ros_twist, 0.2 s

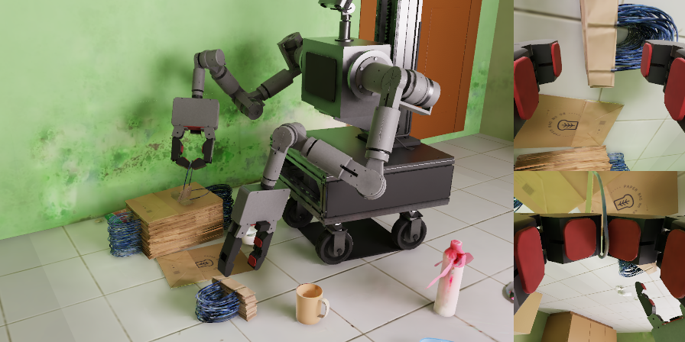R 545 -150 314, 22 45 -87, -93 38 -4, 1. L 500 310 148, 27 -11 -96, 92 33 22, 106. Camera 933 1683 994, -32 -89 -34, -94 34 0

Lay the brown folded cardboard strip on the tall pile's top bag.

right_twist: {linear: {x: 0.070, y: -0.077, z: 0.008}, angular: {x: -0.27, y: -0.40, z: 0.61}}
right_gripper: {position: 0.000}
left_twist: {linear: {x: 0.000, y: 0.000, z: 0.000}, angular: {x: 0.00, y: 0.00, z: 0.00}}
left_gripper: {position: 0.106}
